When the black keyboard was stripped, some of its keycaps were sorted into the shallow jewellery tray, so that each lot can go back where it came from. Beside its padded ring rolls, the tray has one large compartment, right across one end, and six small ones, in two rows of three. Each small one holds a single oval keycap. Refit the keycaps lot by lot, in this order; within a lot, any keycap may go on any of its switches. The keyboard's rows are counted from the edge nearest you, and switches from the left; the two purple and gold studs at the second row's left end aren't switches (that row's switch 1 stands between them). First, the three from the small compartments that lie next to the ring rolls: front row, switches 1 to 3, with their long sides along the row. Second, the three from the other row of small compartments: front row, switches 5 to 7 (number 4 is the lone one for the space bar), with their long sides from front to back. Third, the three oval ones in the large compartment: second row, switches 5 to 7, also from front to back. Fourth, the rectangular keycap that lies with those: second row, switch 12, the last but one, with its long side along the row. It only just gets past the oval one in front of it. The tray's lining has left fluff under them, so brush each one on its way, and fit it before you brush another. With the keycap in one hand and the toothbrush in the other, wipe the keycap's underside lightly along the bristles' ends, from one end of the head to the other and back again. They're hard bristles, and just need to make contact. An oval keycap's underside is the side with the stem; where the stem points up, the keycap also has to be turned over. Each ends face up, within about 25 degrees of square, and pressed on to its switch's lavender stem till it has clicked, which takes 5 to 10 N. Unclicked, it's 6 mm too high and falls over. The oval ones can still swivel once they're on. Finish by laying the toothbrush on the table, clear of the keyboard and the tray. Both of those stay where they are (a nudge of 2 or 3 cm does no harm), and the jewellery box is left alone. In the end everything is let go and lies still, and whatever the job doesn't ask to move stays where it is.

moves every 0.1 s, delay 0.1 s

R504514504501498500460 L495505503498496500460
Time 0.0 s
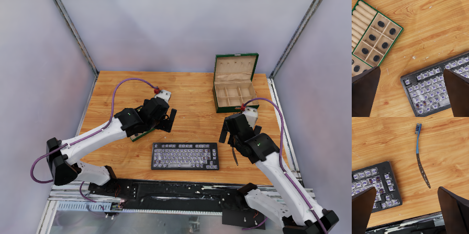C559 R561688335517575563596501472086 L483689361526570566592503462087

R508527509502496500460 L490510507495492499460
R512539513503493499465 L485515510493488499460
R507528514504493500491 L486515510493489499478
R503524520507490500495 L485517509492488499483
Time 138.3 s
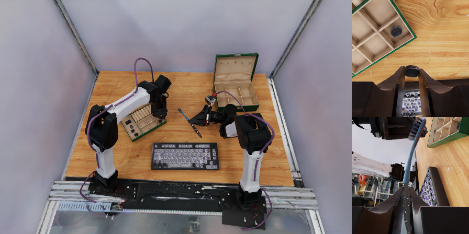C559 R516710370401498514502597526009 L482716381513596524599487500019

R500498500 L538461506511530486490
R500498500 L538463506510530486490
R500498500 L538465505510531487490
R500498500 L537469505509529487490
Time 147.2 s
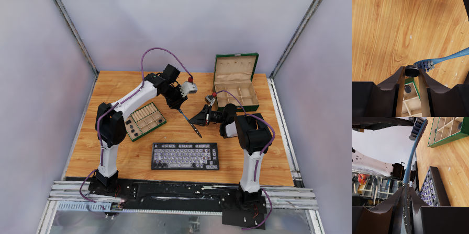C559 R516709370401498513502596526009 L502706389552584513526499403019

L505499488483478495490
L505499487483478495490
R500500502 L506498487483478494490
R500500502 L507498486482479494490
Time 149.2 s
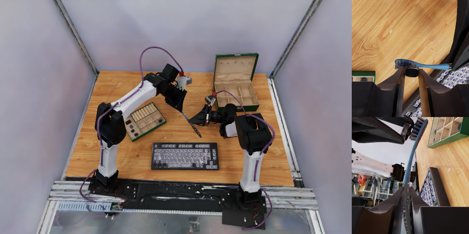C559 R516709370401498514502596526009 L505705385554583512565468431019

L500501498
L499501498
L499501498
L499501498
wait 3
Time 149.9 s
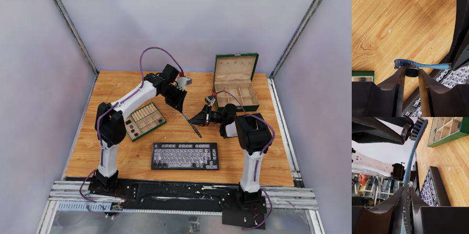C559 R516709370401498514502597525009 L505705384554583511565467431019

hold
L501498498497494500490
L502498497492489499490
L503483495493486496490
L503468495495485493490
L503467496498487494490
R512495503500503500492 L507476486502496496490
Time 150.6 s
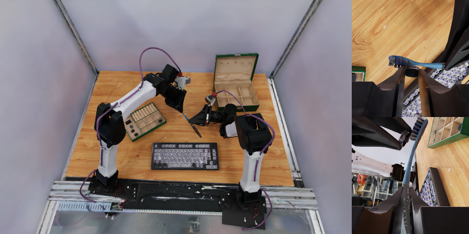C559 R516709370401498515502596528009 L506704382554583510570461440019

R524491504498505500492 L511485480507503499490
R536485506497507499492 L513494473510508501490
R533486504497506499491 L512492486511506500490
R535494501496506499492 L512492491514507500490
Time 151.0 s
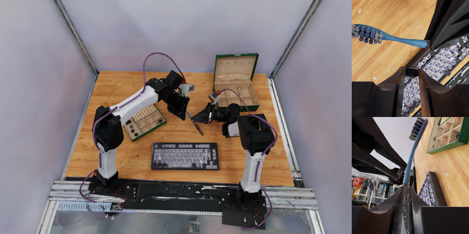C559 R521705373402496520503595532009 L509705369553585502567460438019

R534507496494506499492 L513492495517507500490
R539517495492507499492 L514495490519509501490
R532515494494505499491 L512492497518507500490
R521509495496502500492 L515491495518509499490
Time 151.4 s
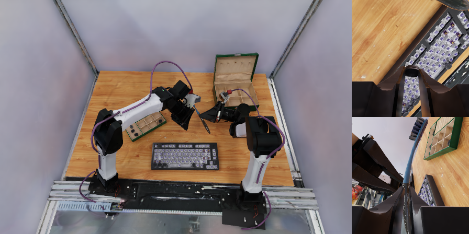C559 R531704375405497530506595531009 L512709358549587498561464429019

R508506492497498500492 L515492496518508499490
R500507489496496500492 L515496491518510500490
R500509490494496500492 L514493498517507499490
R501510490493497500492 L516493495517508499490
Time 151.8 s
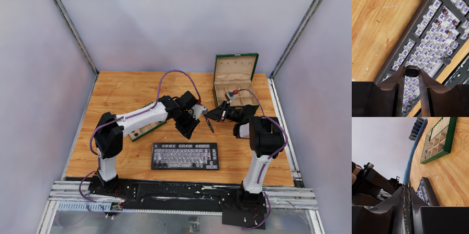C559 R535704376406496533508594534009 L515713348545589496552471420019

R501510490492497500492 L516494495517508498490
R501509492492497500492 L517497490518510499490
R501507495494498500492 L515493497516507498490
R501503498496499500492 L518493495516508498490
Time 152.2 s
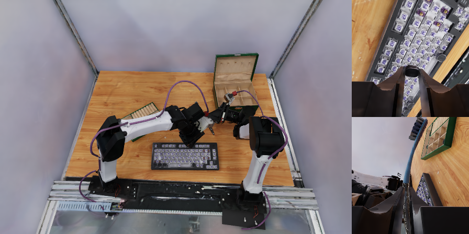C559 R535705374405497531507595531009 L517717338540592495541477412019

R502502500 L519494495516508497490
L520499490516510499490
L518499496514507498490
L518501494514507499490
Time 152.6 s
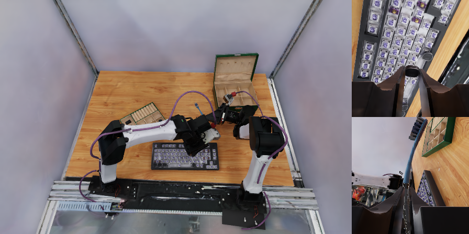C559 R535706373405498530507596528009 L520718328537593495529484406019

L517505499513505499490
L517508500513505500490
L517510501512505500490
L516509503511504500490
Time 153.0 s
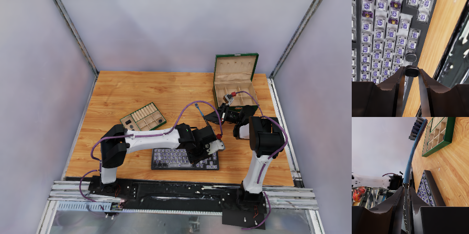C559 R535706373405498530507596527009 L522720320534594496520489403019

L515504510510502498490
L514503515509499498490
L514503518509498498490
L514505518508498498490
